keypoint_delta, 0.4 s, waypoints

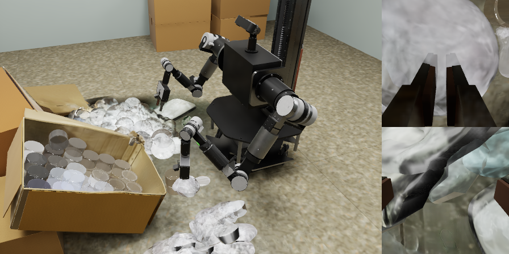R -218 1192 1990, -26 96 -9, -33 0 94, 74. L -33 1138 1212, -4 99 11, 0 -11 99, 6. Camera 1391, 0 56 83, 100 0 0

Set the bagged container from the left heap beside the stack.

L476629550508504474508500486
